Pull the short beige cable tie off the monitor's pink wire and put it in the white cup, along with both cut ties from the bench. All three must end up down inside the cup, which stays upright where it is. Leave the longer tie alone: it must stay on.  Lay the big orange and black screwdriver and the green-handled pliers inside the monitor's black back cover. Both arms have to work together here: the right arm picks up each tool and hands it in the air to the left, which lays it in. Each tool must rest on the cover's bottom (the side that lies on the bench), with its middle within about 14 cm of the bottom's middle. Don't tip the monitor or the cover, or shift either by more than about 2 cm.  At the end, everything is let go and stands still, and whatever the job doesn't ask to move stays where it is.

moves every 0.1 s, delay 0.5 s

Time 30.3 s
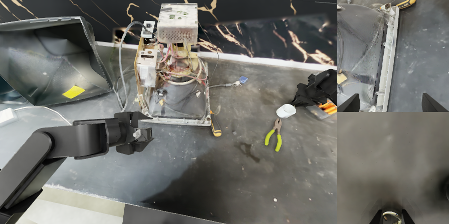C560 R647630336502600506588501453015e627551264 L487591291568563538507547412055e393580233

R494476494
R485465491502497498490
R483463481501497498490
R475473478501495499490
R474481483502495499490
R477488485501496500490
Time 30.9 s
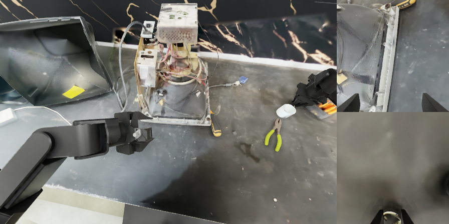C560 R644627336502600505588501452015e629550262 L487591291568563538507547412055e393580233

R484496486e507490491
R491502488e506491494
R497505487498498497490
R498501493
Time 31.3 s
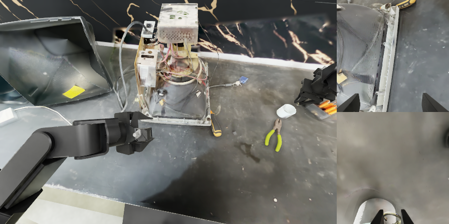C560 R638617331504600506588499453015e634547255 L487591291568563538507547412055e393580233

R501505493
R504507494
R504510493
R504511493
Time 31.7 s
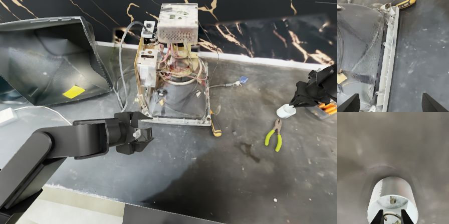C560 R630617327503600507589500455015e635546252 L487591291568563538507547412055e393580233

R503512493
R501512494
R499510495e500499501
R499508495e501498501
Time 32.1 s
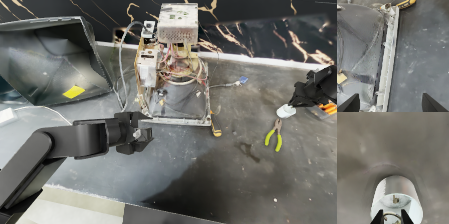C560 R630618327504600508590500456015e635546252 L487591291568563538507547412055e393580233

R500503495
R503498499
R503498500
R503498500
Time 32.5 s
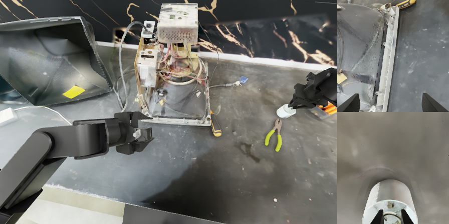C560 R631620327505600508590499456015e635546252 L487591291568563538507547412055e393580233

R502498500
R501498500
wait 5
R502499499
R502500499
hold
hold
hold
R500501500500500500514
R500501500500500500506
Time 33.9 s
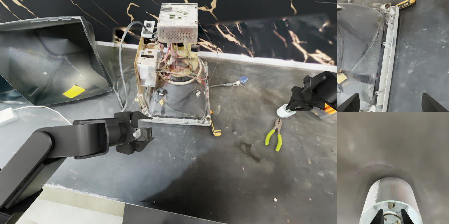C560 R630622325504600506590499456015e635546252 L487591291568563538507547412055e393580233

R500501500500500500505
hold
hold
hold
hold
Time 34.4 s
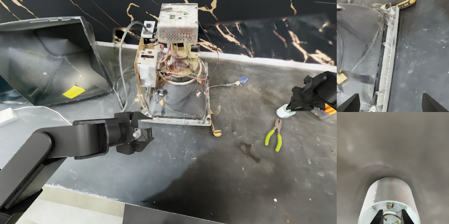C560 R630622325504600506590499456019e635546252 L487591291568563538507547412055e393580233

R499488500
R498477500
R487477510500493500500
R475484519500488500500
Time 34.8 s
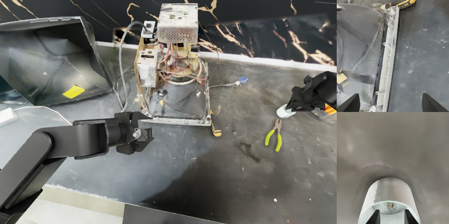C560 R630622325504600506590499456021e635546252 L487591291568563538507547412055e393580233

R466497522499487500500
R457506522499486501500
R456510522498485501500
R461508521498486501500e484502530
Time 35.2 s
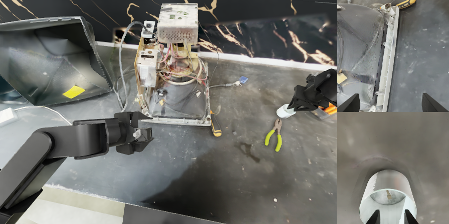C560 R630618325504600504590499456021e636545252 L487591291568563538507547412055e393580233

R465507523499488500500e483499531
R465505522498488500500
R462508521497487501500
R462509521498487500500
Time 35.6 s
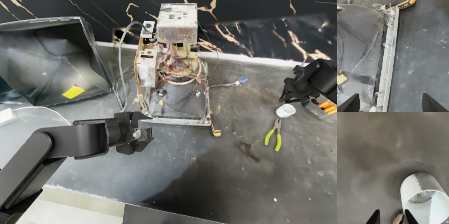C560 R619615332503600503596498473021e633544259 L487591291568563538507547412055e393580233

R466507521498488500500
R478504514499492500500e486495521
R482504514500494499500e486493521
R482503512498493499500
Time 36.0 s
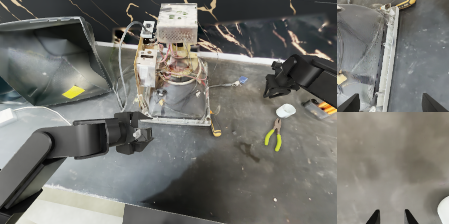C560 R606617339501600501600499490021e627545269 L487591291568563538507547412055e393580233

R480504515499493500500
R477505513499494500500
R483504510499496500500
R490502507500497500500
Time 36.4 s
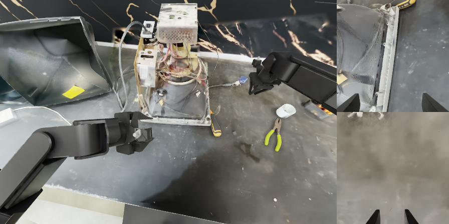C560 R595620346501600499600499506021e620546278 L487591291568563538507547412055e393580233

R493502508e492492512
R493503508500498499500e490491513
R494502510499498498500
R491505509
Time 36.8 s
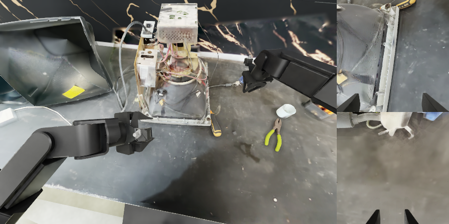C560 R590621349500600498599500512021e617545283 L487591291568563538507547412055e393580233

R490506508500498500500
R492504507
R494502505
R495500505e495496506
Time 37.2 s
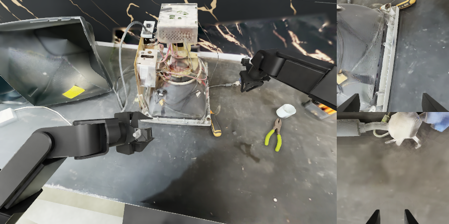C560 R589622351501600497599500514021e614543286 L487591291568563538507547412055e393580233

R493500504e495496506
R494499503
R494500503
R494500502
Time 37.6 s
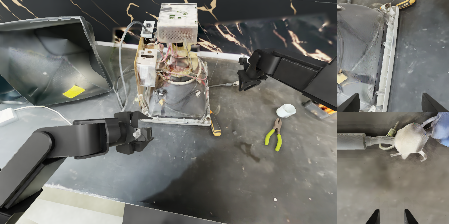C560 R588623353501600497599500515021e612543288 L487591291568563538507547412055e393580233

R494500502
R496500502
R498499501
hold
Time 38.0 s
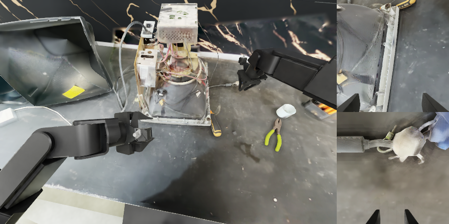C560 R588623354501600497599499516021e611542289 L487591291568563538507547412055e393580233

hold
hold
hold
R498503509498500500478
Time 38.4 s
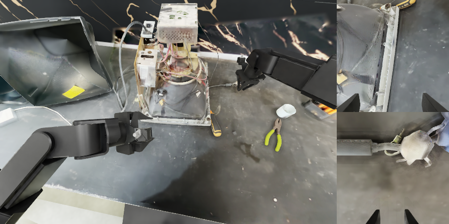C560 R586623354501600497599499516021e611542289 L487591291568563538507547412055e393580233

R496506516497500499478
R496505517497501499492
R499505513497501499500
R504505510497502499500
R504505509498503499500
R501504508
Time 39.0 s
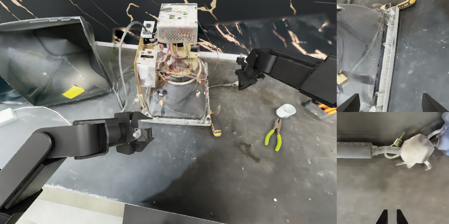C560 R586624357501600495598499517000e608542292 L488591291568563538507547412055e393580233

R501503506499501500500e487495509
R501504505e486495509
R504504506
R501506505
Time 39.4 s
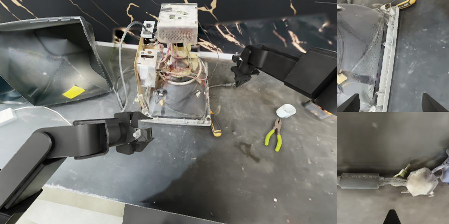C560 R584625361502600492598499518000e600542297 L487591291568563538507547412055e393580233

R500506502
R500504500
R502502499
R501502499
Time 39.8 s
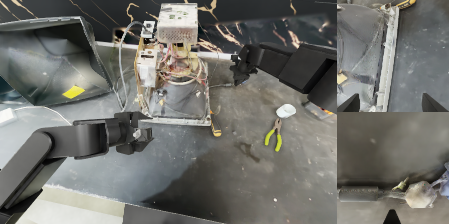C560 R584627364503600492598499518000e595541300 L487591291568563538507547412055e393580233

R501502499
R501502499
R500502499
R499502499
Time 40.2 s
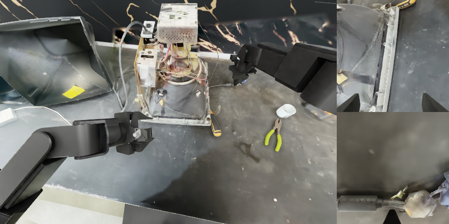C560 R584628365503600491599499517000e593541302 L487591291568563538507547412055e393580233

R499502499
R499502499
R499502499
hold
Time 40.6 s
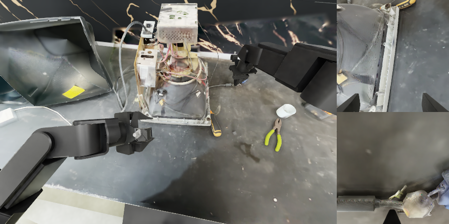C560 R584628365503600491599499517000e592541302 L487591291568563538507547412055e393580233

R499502500499500500500
R498504500
R499504500
R500504499
R501504500
R501505499
R500504499
R501503498
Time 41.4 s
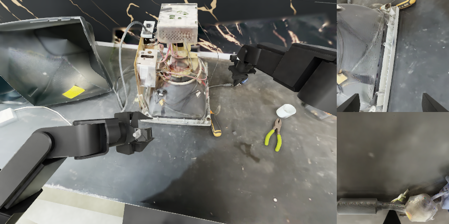C560 R584628365502600491599499517000e591542302 L487591291568563538507547412055e393580233

R501503498
R501503498
R500503498
R500503498
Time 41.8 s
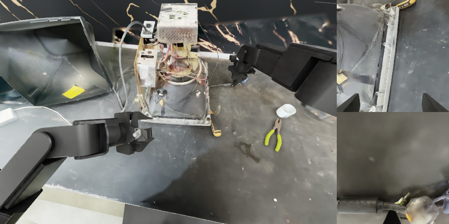C560 R584629366502600491599499517000e590542303 L487591291568563538507547412055e393580233

R500503498
R500502498
R500502499
hold
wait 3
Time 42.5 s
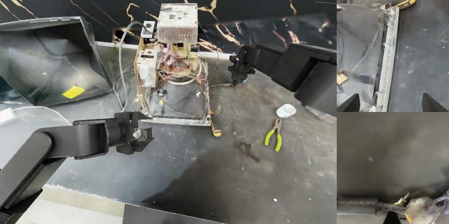C560 R584629366502600491599499517000e590542303 L487591291568563538507547412055e393580233

hold
R500502499
R500503498
R500503497
R499503493
R499503488
R499504485
R504504485
R505504486
R505504489
R505504489
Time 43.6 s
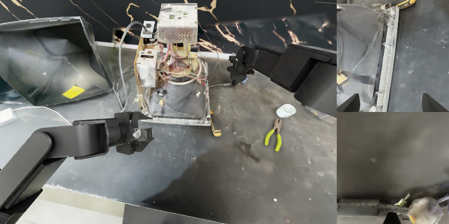C560 R582630365503600491599499516000e590543302 L487591291568563538507547412055e393580233

R506503488e510497496
R506503486e512497495
R508503488
R506503492
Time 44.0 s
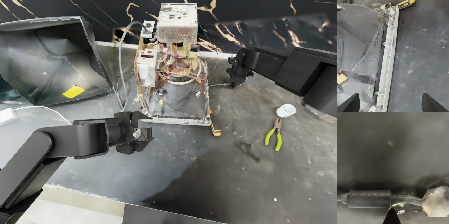C560 R581630362502600492599499517000e595543300 L487591291568563538507547412055e393580233

R507503494
R507503494
R500500500500500500500
hold
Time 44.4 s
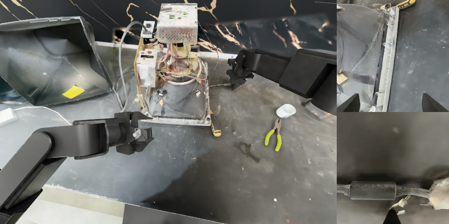C560 R580630360501600492599500517000e597542299 L487591291568563538507547412055e393580233

hold
R503500500
R503500500
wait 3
R500494500502501500500
R500488500504503500500
R500487503505502501500
R501489507506502502500
R500491510506503502500
R499490510506504502500
R501492508504503501500
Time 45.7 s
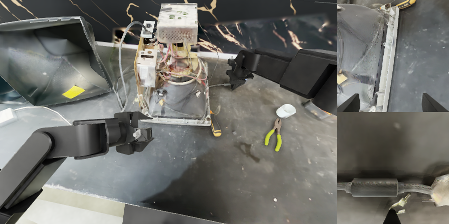C560 R580629359502600493599499515000e598542298 L487591291568563538507547412055e393580233

R501494504
R502495503
R503495503
R503495503
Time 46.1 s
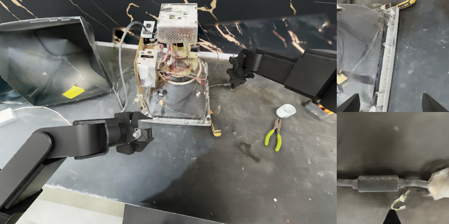C560 R579627361501600500599499511000e601541297 L487591291568563538507547412055e393580233

R503495503
R503496503
R501497503
R500497502
R500498502
R500498502
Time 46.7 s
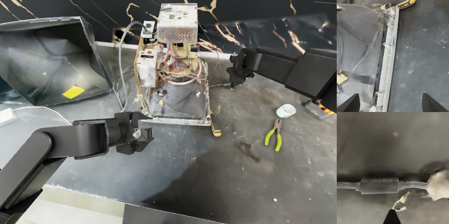C560 R579627362501600501599499511000e601541297 L487591291568563538507547412055e393580233

R501499501
hold
R502502501501504500528
R503505500501508500528
R501505499500507501521
R499510496499505501500
R500513496499505500500
R497513496499503501500
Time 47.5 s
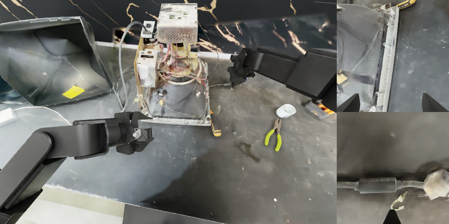C560 R580626362501600502600499509003e602541297 L487591291568563538507547412055e393580233

R497512497
R494511497
R493511498
R491510498
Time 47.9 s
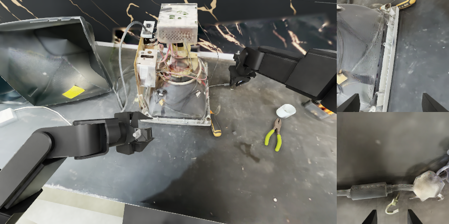C560 R582627363501600504600499500027e602542296 L487591291568563538507547412055e393580233

R489508498
R489506498
R489506498
R489506498
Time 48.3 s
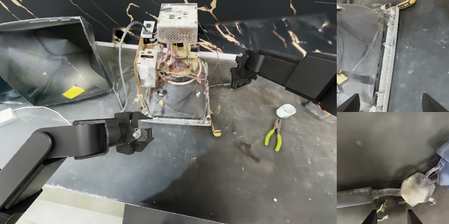C560 R584629362502600504600498498027e602543296 L487591291568563538507547412055e393580233

R489506498
R491505498
R495505497
R497505496
R498504497
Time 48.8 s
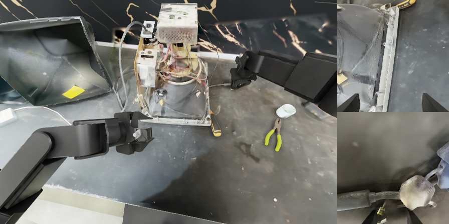C560 R584630363502600504600499498027e601543296 L487591291568563538507547412055e393580233

R498504497
R498496498
R498489500
R496489501
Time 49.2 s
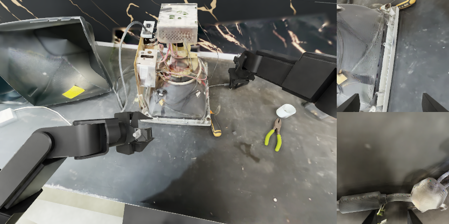C560 R582630363501600504600500498027e600543296 L487591291568563538507547412055e393580233

R496490503
R497490503
R498491503
R500494504
R503497504
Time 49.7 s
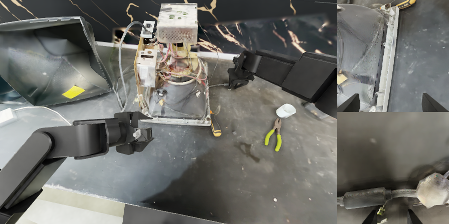C560 R580630362500600502600500498027e600544296 L487591291568563538507547412055e393580233

R504497504
R503497503
R503496504
R502496504
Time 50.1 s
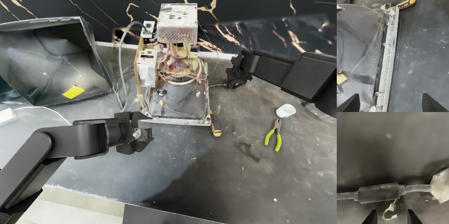C560 R578629361500600502600500498027e600544296 L487591291568563538507547412055e393580233

R502496504
R502496504
R502495504
R502495503
R502497502
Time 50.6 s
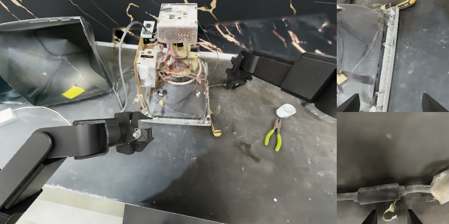C560 R578629361500600503600500498027e600544296 L487591291568563538507547412055e393580233

R501498502
R502498502
R502497502
R501497502
R501498502
R501499501
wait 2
R500501497
R499502494
R497503494
R500506494
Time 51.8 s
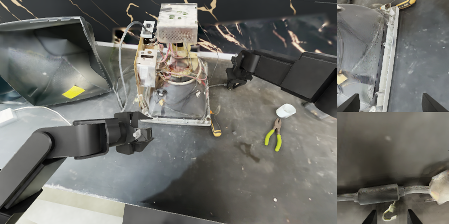C560 R578629362500600503600500498027e600543297 L487591291568563538507547412055e393580233

R504508495
R505508496
R505509495
R504509495
R503509494
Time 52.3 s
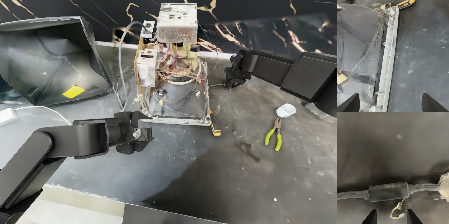C560 R576628362499600504600501499027e600543297 L487591291568563538507547412055e393580233

R502508494
R502508493
R502509493
R501508494
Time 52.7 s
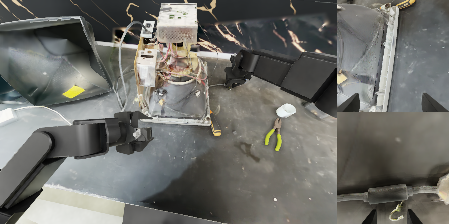C560 R577628362500600505600501499027e600543297 L487591291568563538507547412055e393580233

R502507495
R501503498
R501502499
R500500500
hold
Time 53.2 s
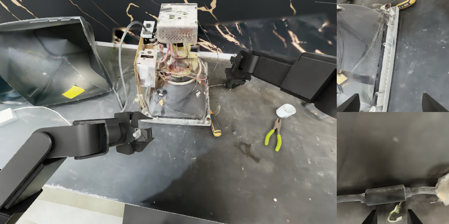C560 R577629362500600504600500499027e600544296 L487591291568563538507547412055e393580233

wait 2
R500500500500500500473
R500500500500500500473
R500500500500500500486
R499500500500500500488
R499500500500500500488
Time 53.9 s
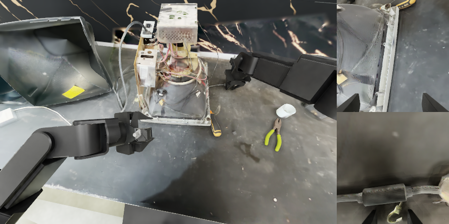C560 R577630361500600504600500499027e600544296 L487591291568563538507547412055e393580233

R500500500500500500488
R506489496
R512478492
R524477487
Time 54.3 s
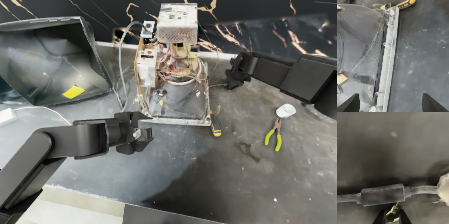C560 R577630361500600504600500498012e601544296 L487591291568563538507547412055e393580233

R533482486503500500490
R533484485503500500490
R531487482
R529488482
R530490480502500501490
R519494486
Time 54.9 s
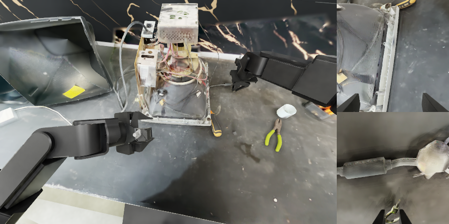C560 R585626355500600503600500498012e609541291 L487591291568563538507547412055e393580233

R519494485
R521493484
R530491479
R525493485e517497479
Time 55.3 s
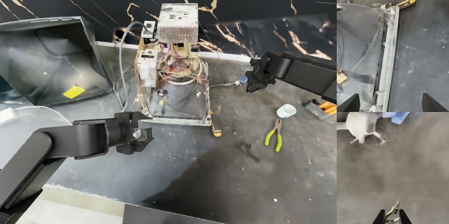C560 R597621349501600505600499498012e619537283 L487591291568563538507547412055e393580233

R521493486e515497479
R521493484502499501490
R531491479
R528492486
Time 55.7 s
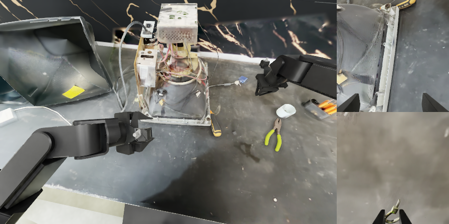C560 R606620342501600505600499499012e626535276 L487591291568563539507547412055e393580233

R523493487
R521494485502500501490
R528493480
R525494484
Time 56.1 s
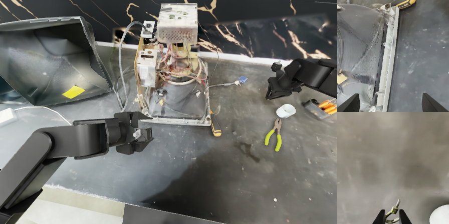C560 R612618337500600505600500500012e631533269 L487591291568563538507547412055e393580233

R515499490
R509504492
R513506489
R514503492
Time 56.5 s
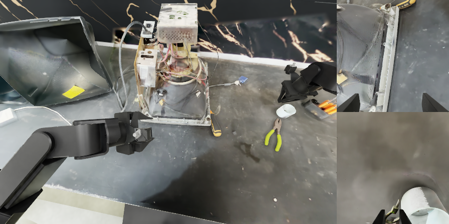C560 R622616331500600507600500499012e636530263 L487591291568563538507547412055e393580233

R511504496
R506506498
R504508498
R501509499
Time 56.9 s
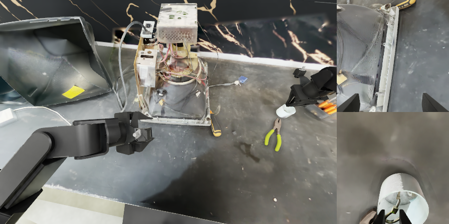C560 R627617326500600507600500500012e638528258 L487591291568563538507547412055e393580233

R501508500
R499509501
R496508501
R495506501
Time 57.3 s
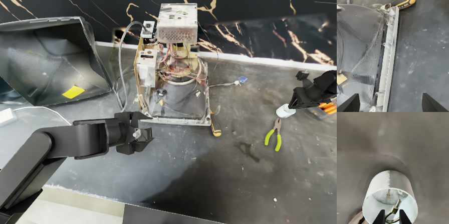C560 R630619325501600508600499499012e638528257 L487591291568563538507547412055e393580233

R495504501
R496503501
R496503501
R496503502
